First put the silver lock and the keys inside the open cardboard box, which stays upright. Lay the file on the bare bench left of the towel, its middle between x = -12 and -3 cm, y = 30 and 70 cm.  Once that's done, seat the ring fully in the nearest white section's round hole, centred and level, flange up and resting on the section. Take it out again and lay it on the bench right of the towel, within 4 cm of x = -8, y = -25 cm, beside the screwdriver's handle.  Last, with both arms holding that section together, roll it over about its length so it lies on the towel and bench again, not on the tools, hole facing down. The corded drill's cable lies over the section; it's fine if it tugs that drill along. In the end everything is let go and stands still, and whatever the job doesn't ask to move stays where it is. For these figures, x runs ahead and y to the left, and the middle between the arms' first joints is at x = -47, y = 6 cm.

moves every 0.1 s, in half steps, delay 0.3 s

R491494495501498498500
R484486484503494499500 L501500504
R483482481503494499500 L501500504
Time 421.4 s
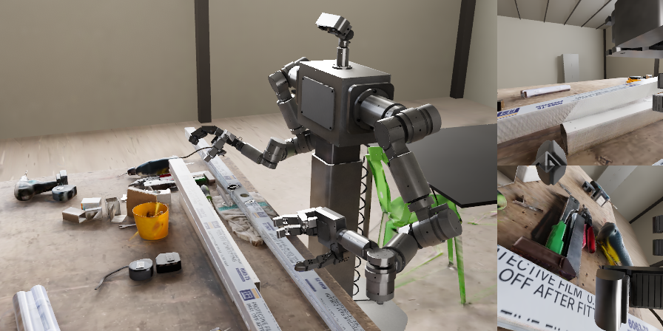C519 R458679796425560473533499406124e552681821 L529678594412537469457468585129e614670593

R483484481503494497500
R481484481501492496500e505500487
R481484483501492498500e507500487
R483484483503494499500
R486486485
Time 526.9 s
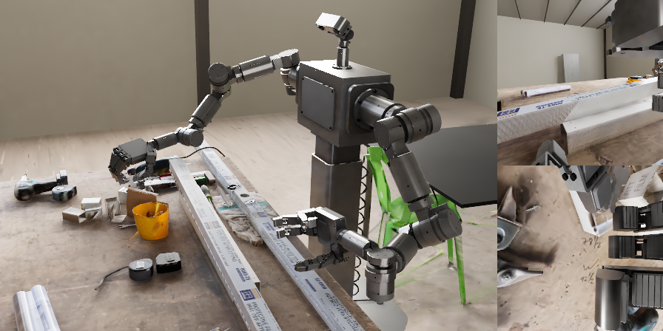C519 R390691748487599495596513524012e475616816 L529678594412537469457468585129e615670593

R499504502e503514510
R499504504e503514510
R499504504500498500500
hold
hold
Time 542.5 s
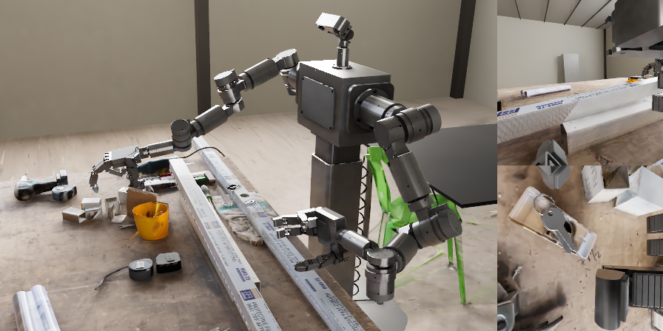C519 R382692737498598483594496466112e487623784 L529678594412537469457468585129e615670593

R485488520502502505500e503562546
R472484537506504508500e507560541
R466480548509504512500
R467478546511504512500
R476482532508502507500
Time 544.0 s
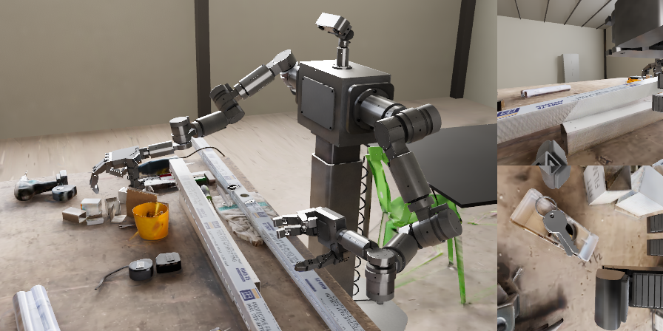C519 R382693736499598482594495467112e485636796 L529678594412537469457468585129e615670593

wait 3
R499506502
R497510503
R499508504
R500508500
R499510502
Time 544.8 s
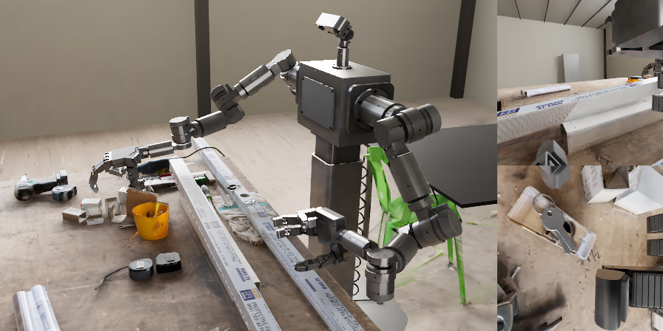C519 R382693737498598482594496467112e485636796 L529678594412537469457468585129e615670593

R499508502
R500504500
R500506500
R500506500
R502506501
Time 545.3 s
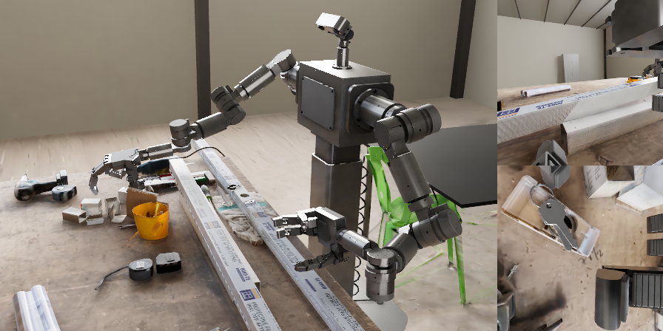C519 R381695738498598482594496466112e486636793 L529678594412537469457468585129e615670593

R500506500
R500506500
R502502501
R501502503
R501500503
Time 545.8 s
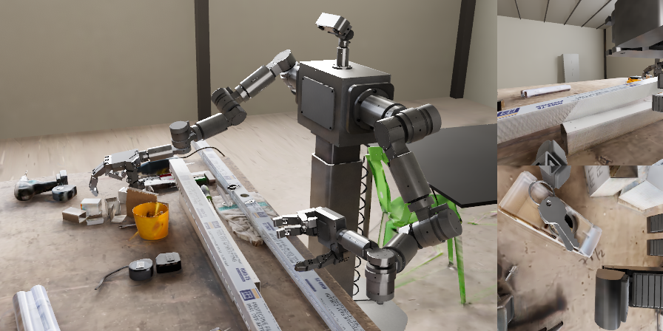C519 R381696738498598482594496466112e487636792 L529678594412537469457468585129e615670593

R500500506
R501500504
hold
R501500503
R502500505
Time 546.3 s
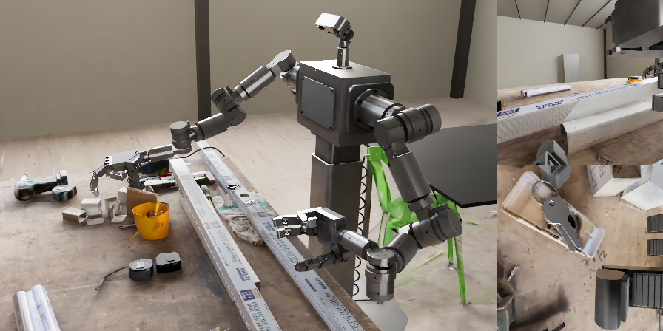C519 R382697738498598482594495467112e487637793 L529678594412537469457468585129e615670593

R502500507
R501500504
R501500504
hold
hold
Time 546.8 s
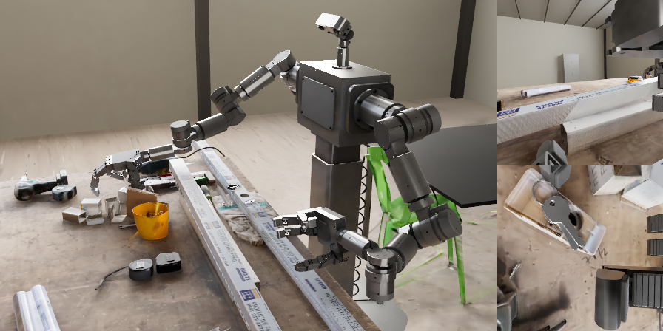C519 R382697739498598481594495467112e486638796 L529678594412537469457468585129e615670593

hold
hold
R503490497
R508478496
R508478496
R513486505498502499500
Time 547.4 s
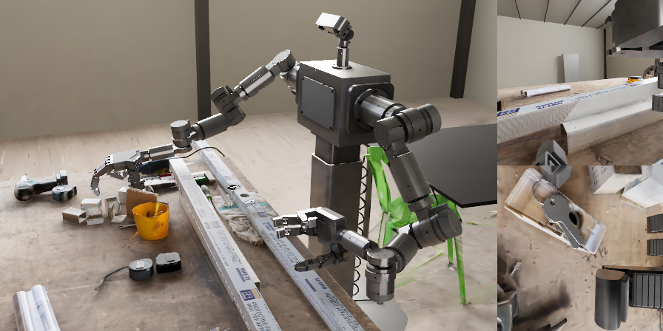C519 R382696739498598482594495467112e486638798 L529678594412537469457468585129e615670593

R518488510498504499500
R519490513
R514494509501502498500
R511498510
R512500513501502498500
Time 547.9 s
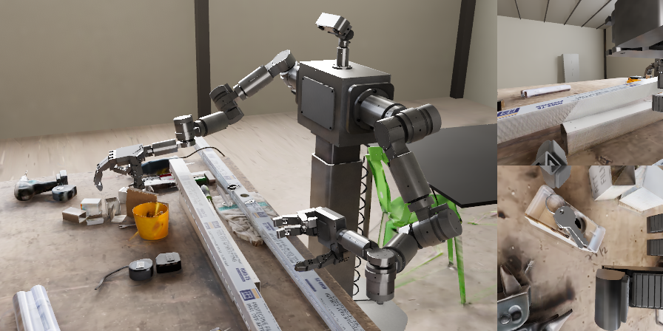C519 R386692740498598481594495465112e485639805 L529678594412537469457468585129e615670593

R512502515
R511502512499502497500
R509502510
R509500510501502498500
R508500507
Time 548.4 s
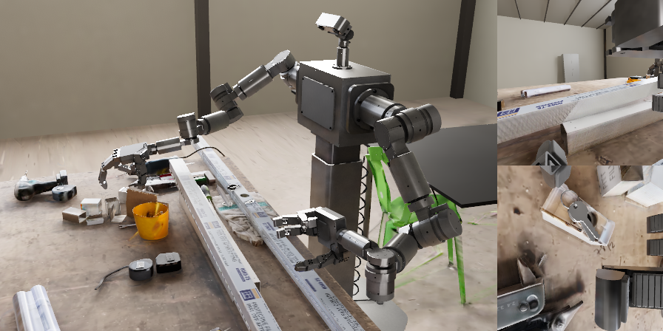C519 R389691743499598482593494464112e484640811 L529678594412537469457468585129e615670593

R506500506
R506502506501502498500
R504502506
R505500504
R504500506
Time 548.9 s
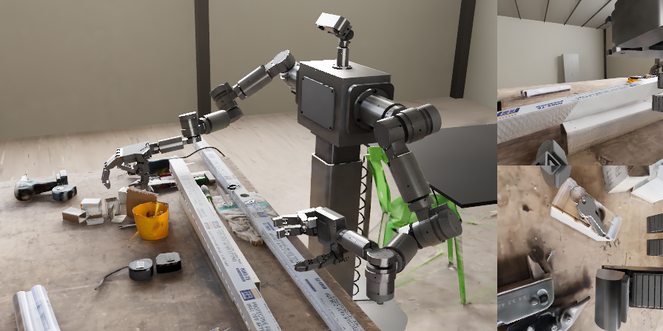C519 R391692745500598482593493463112e484641814 L529678594412537469457468585129e615670593

R504500506
R505500504
R503500503501502498500
R503500503
R503500503
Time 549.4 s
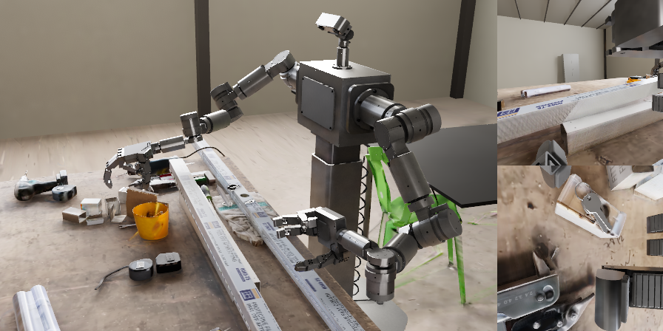C519 R392692747501598482592492462112e484641815 L529678594412537469457468585129e615670593

R503500503
R503500503
R503500503
R503500503
R503500503
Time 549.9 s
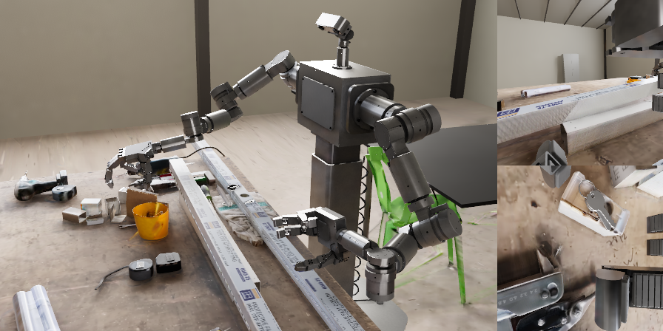C519 R393692748502599483592492461112e484641816 L529678594412537469457468585129e615670593

R503500503
R503502503501502498500
hold
hold
hold
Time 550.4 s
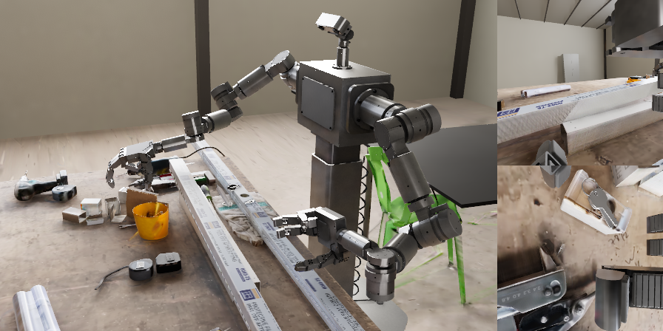C519 R394692748502599483592492461112e484641818 L529678594412537469457468585129e615670593

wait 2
R503504499
R503508497
R501508496
R503510497
R503508497
R503508499
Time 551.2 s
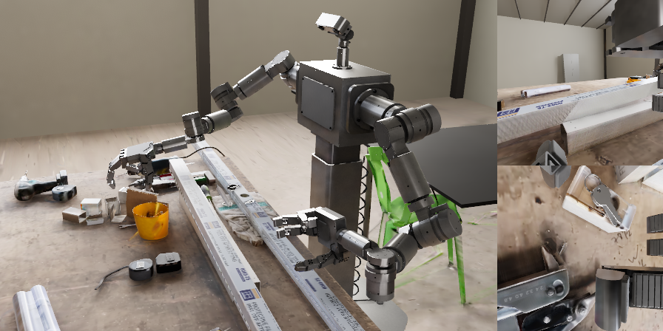C519 R395693749502599484591491460112e484641817 L529678594412537469457468585129e615670593

R503506497
R501506498
R501504498
R500504500
R500506500
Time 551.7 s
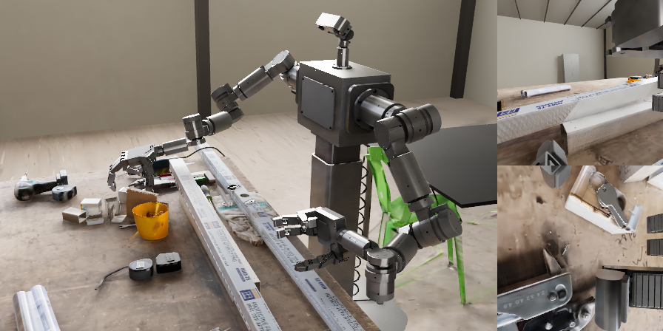C519 R395695748502599484591491460112e485642816 L529678594412537469457468585129e615670593

R500506500
R498504499
R498504499
R500504500
R500504500
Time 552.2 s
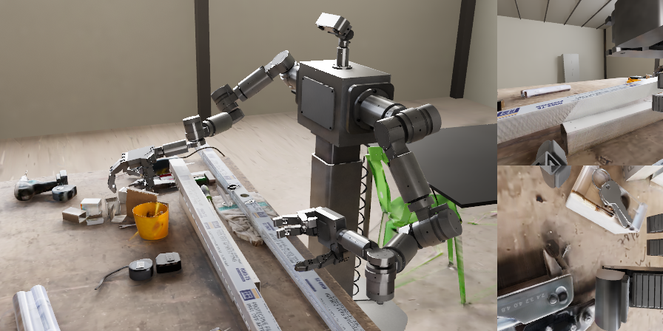C519 R395697748502599484591491460112e485643816 L529678594412537469457468585129e615670593

R500506500
R500506500
R500506500
hold
R500500500500500500489
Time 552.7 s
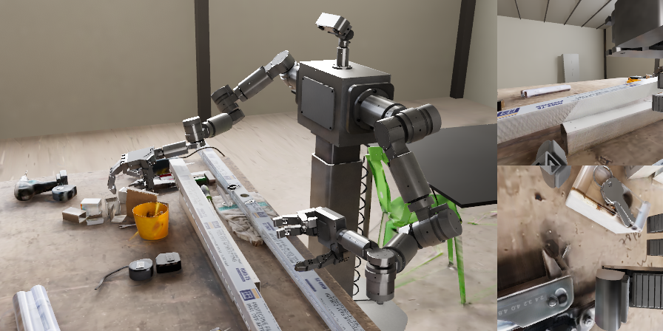C519 R395698748502599484591492461112e486643815 L529678594412537469457468585129e615670593

R500500500500500500489
R500500500500500500506
hold
hold
hold
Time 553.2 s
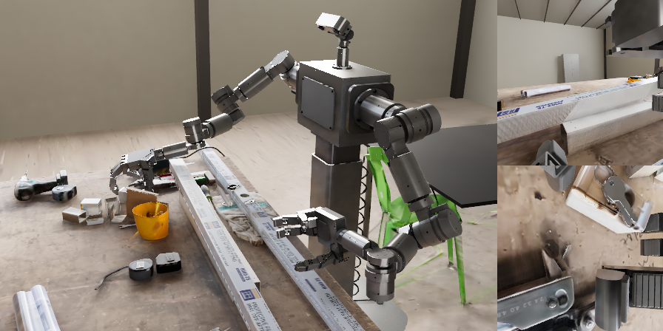C519 R395699748502599484591492461099e486644815 L529678594412537469457468585129e615670593

hold
R500500500500500500491
R500500500500500500491
hold
hold
hold
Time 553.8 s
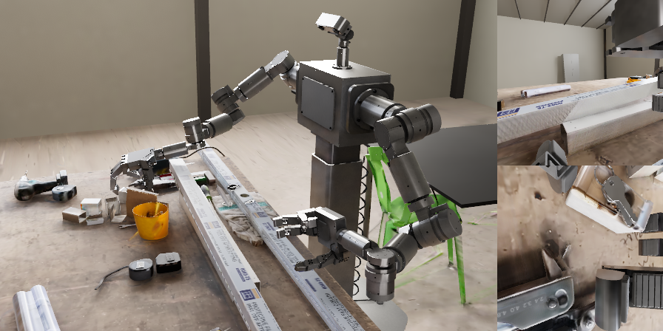C519 R395699748502599484591492461093e486644815 L529678594412537469457468585129e615670593

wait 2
R500500500500500500489
R500500500500500500489
hold
R500500500500500500506
hold
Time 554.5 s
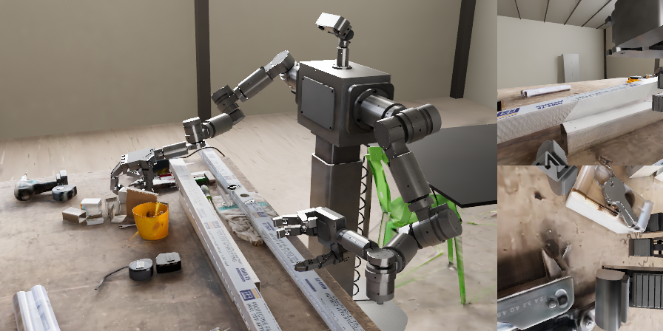C519 R395699748502599484591492461084e486644815 L529678594412537469457468585129e615670593

R500502500500500500505
R500500500500500500505
R500500500500500500505
R500500500500500500505
R500500500500500500505
R500500500500500500505
R500500500500500500505
R500500500500500500505
R500488500500500500505
R500476500500500500505
R501482498498498499505
R498482499497500501505
R500476500
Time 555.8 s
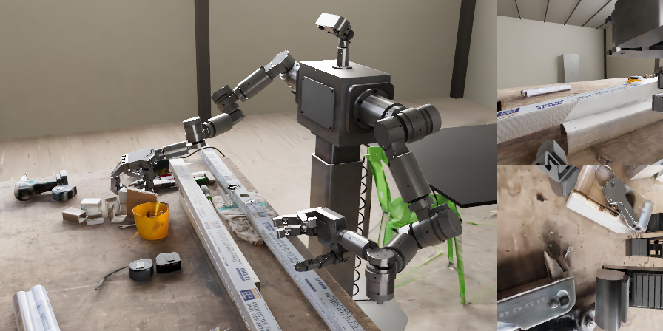C519 R396698748503599484592491461082e486643815 L529678594412537469457468585129e615670593

R500482500
R498494499
R500500500
hold
hold
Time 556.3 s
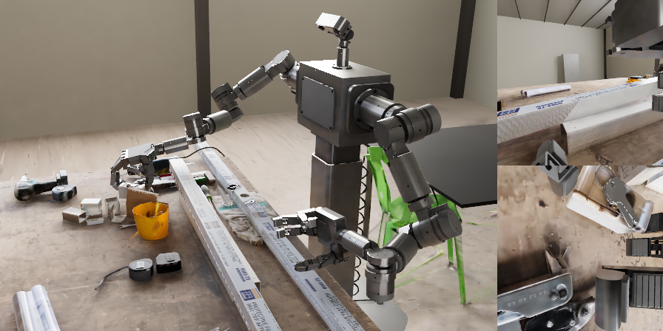C519 R396694748503599483592491461083e485642817 L529678594412537469457468585129e615670593

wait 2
R506492494
R513486488500504500500
R517484483500506500500
R516486484499506502500
R514486484497504501500
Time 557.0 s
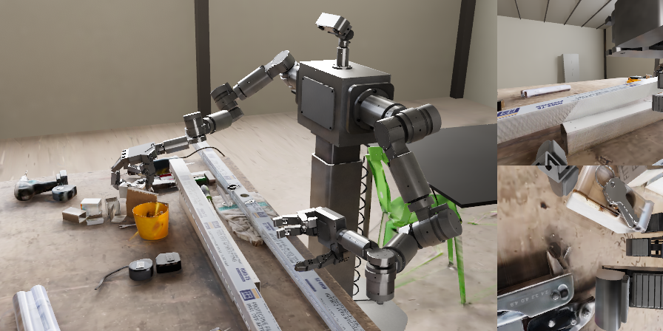C519 R397693748503599484591491460083e485642817 L529678594412537469457468585129e615670593

R516486484498504499500
R516484484500506500500
R513486486499506502500
R515486482497504501500
R517486483497504501500
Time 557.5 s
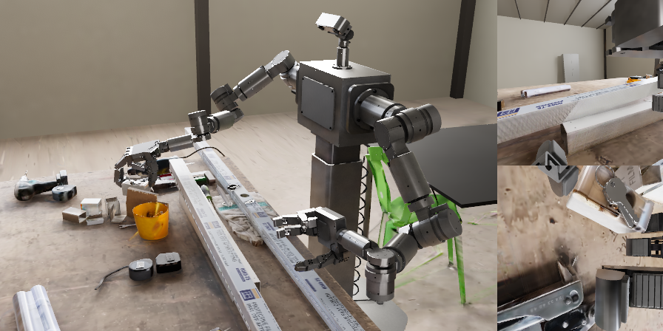C519 R401689744501599483589491456083e485642813 L529678594412537469457468585129e615670593

R517486481497506501500
R514488484
R513490481500504500500
R514492479499506502500
R517490476497506501500
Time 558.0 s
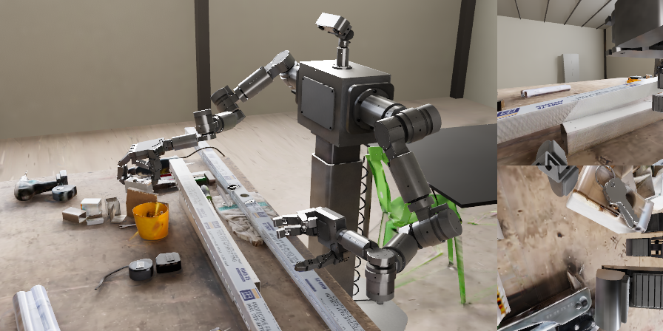C519 R405686739499598481587491452083e486643808 L529678594412537469457468585129e615670593

R514492479
R512494479500506500500
R514494477499506502500
R516494474497506501500
R512496479
